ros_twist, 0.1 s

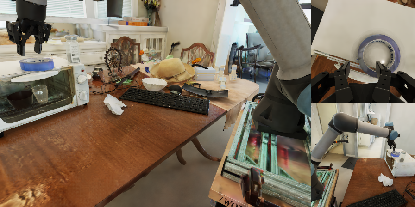R 830 190 276, 34 0 -94, 0 -100 0, 50. Camera 241 653 388, 26 -87 -42, -95 -31 6

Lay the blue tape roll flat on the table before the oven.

twist: {linear: {x: 0.062, y: 0.027, z: -0.089}, angular: {x: 0.00, y: 0.00, z: 0.00}}
gripper: {position: 0.050}
